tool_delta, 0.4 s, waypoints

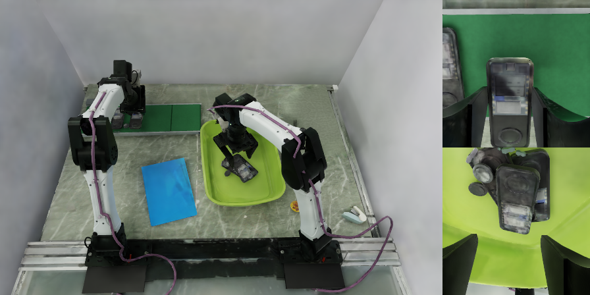R 86 852 488, 0 100 0, 85 0 52, 67. L -315 865 707, -2 87 50, 100 -1 4, 46. Camera 942, 2 85 53, 100 -2 0

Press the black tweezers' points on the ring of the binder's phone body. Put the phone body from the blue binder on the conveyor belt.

R514509521500507498501 L523489517500505500483
